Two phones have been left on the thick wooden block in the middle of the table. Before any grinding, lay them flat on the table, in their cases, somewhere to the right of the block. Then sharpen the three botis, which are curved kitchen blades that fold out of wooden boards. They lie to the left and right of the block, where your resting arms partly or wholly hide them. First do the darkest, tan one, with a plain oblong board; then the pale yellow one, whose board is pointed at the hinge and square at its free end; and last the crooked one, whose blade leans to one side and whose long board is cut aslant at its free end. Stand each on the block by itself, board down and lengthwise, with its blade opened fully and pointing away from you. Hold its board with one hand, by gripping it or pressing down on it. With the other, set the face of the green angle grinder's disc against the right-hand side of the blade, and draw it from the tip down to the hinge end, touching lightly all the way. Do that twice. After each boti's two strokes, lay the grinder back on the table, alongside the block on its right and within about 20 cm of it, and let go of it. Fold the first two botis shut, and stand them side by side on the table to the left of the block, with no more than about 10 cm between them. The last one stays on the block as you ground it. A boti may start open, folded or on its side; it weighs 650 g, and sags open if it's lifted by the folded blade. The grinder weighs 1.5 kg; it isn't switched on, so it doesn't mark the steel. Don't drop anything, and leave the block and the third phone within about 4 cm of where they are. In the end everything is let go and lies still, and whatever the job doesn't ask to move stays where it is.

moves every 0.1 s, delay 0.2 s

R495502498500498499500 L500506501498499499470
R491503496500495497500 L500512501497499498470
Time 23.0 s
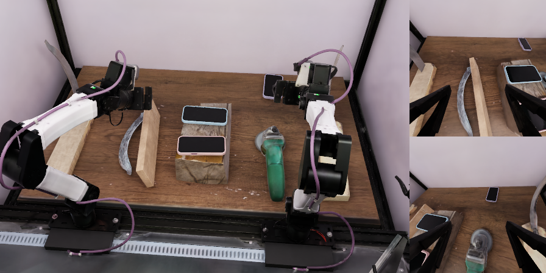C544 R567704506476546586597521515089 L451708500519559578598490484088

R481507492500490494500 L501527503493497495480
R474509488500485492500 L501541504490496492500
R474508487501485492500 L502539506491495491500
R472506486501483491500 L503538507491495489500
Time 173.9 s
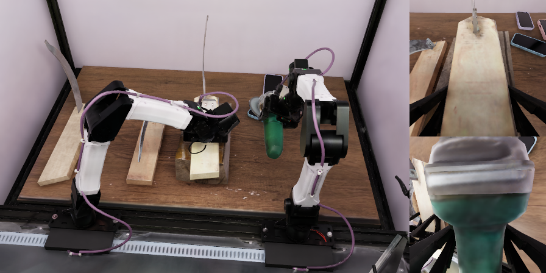C544 R554728491466589531592538493065 L504735492502567574600500497084

R494536487499498489490
R495534489500499490490
R498535490501500488490
R498531489498501492490
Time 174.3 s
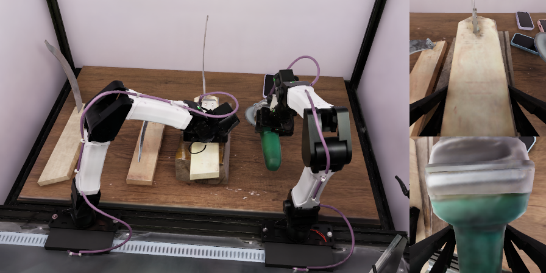C544 R552735487479592534598522501065 L504735492502567574600500497084

R497530489497501494490
R498528491497502494490
R499529491498502493490
R500529489498502492490
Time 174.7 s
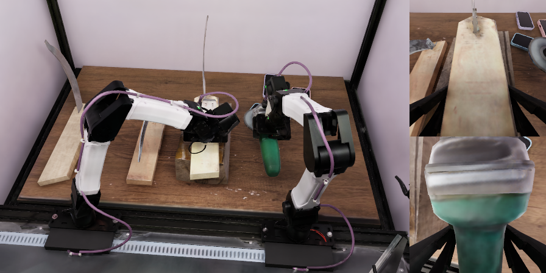C544 R552738486488592537599512503065 L504735492502567574600500497084

R501530489498502492490
R502530488498502492490
R503527490497503494490
R504524492497503495490
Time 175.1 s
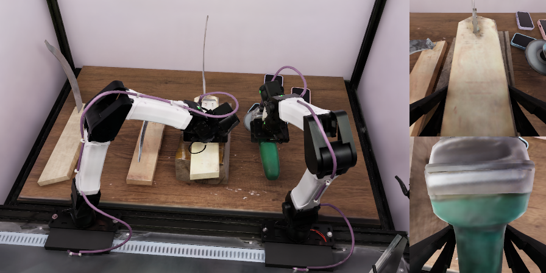C544 R551741485494592540600505504065 L504735492502567574600500497084

R504521493497504497490
R505520494497504497490
R504521492496503497490
R504521491495503497490
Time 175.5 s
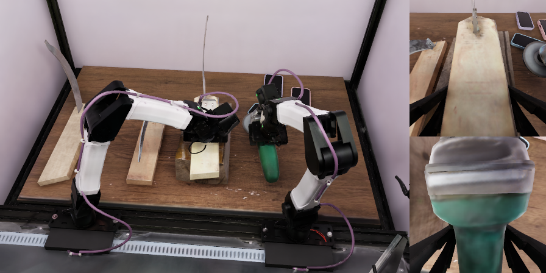C544 R551742485496591541600502505065 L504735492502567574600500497084

R504520491495503498490
R503516493495502498490
R502510497497501499490
R500506500
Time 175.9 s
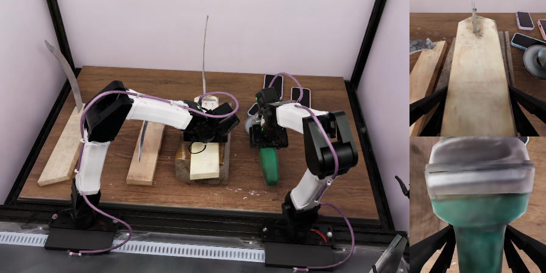C544 R552745483498592540600501502065 L504735492502567574600500497084

R500504501
R500503500
R500502499
R501501498
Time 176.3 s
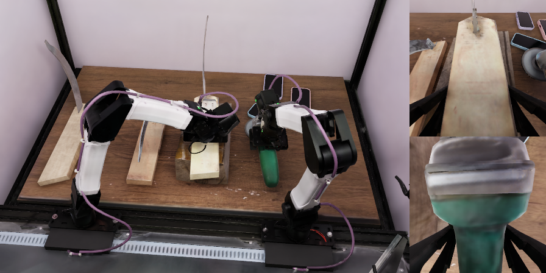C544 R552746483499592539600500501065 L504735492502567574600500497084

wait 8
R500502498
R500504498
R500510498
R500514499
R499518501
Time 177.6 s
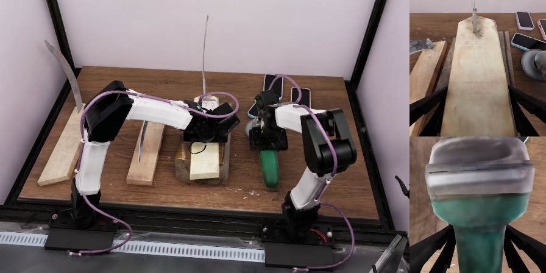C544 R552747483499592538600500501065 L504735492502567575600500497084

R499520504
R498520506
R498519507
R498513507
